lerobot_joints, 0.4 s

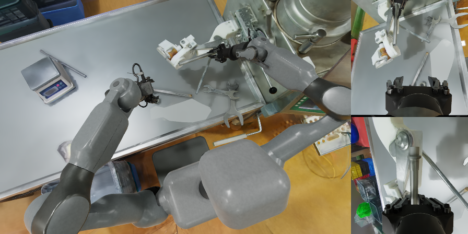R joints 92 38 -136 94 -132 -4 31, 614 -287 331, 59 37 -72, -77 -1 -64, 19. L joints -102 -63 116 -106 -82 21 42, 465 59 432, 34 -40 -85, -93 1 -38, 69. Camera 115 85 1212, 24 -8 -97, -33 -94 0
{"right_j1.pos": 92.0, "right_j2.pos": 37.9, "right_j3.pos": -135.8, "right_j4.pos": 94.0, "right_j5.pos": -131.8, "right_j6.pos": -3.8, "right_j7.pos": 31.1, "right_grip.pos": 22, "left_j1.pos": -101.7, "left_j2.pos": -62.6, "left_j3.pos": 115.9, "left_j4.pos": -106.1, "left_j5.pos": -82.2, "left_j6.pos": 20.8, "left_j7.pos": 41.6, "left_grip.pos": 77}

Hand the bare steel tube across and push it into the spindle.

{"right_j1.pos": 89.6, "right_j2.pos": 30.5, "right_j3.pos": -139.6, "right_j4.pos": 88.1, "right_j5.pos": -139.2, "right_j6.pos": -9.0, "right_j7.pos": 35.7, "right_grip.pos": 0, "left_j1.pos": -101.7, "left_j2.pos": -62.6, "left_j3.pos": 115.9, "left_j4.pos": -106.1, "left_j5.pos": -82.2, "left_j6.pos": 20.8, "left_j7.pos": 41.6, "left_grip.pos": 78}
